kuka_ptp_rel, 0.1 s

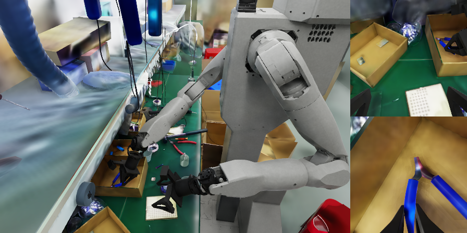R joints -40 1 73 62 -70 -39 -29, 562 289 27, 36 41 -84, 59 -80 -14, 13. L joints -39 9 28 -126 15 32 18, 360 427 174, 87 1 -50, 1 -100 0, 89. Camera 228 883 840, 12 -82 -56, -99 -15 0

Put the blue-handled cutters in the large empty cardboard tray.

R: PTP_REL {A1 -1.18, A2 -0.27, A3 1.99, A4 -0.35, A5 -1.94, A6 0.75, A7 0.31}
R: GRIP(0.0)
L: GRIP(89.8)
